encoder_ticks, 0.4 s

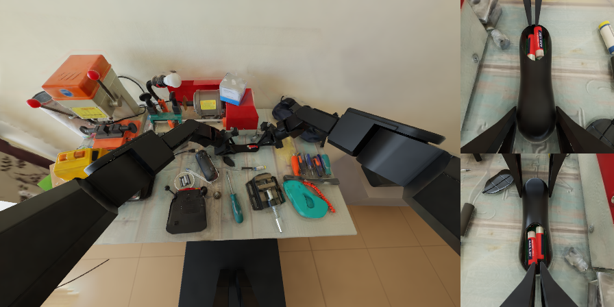R joints -52 23 74 -43 -7 61 -15, 585 -116 32, -6 69 -72, 100 9 1, 5. L joints 40 -14 -54 49 14 -53 -13, 571 5 13, 7 -70 -71, -100 -8 -1, 42. Torso joints 20. Base. Camera 216 25 594, 49 -1 -87, 0 -100 1
1456,2310,2886,1563,1965,2741,1872,5,2500,1892,1431,2605,2204,1447,1904,42,20,0,0,2048

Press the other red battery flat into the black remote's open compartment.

1459,2306,2886,1564,1964,2739,1871,5,2495,1890,1434,2606,2210,1449,1894,35,20,0,0,2048
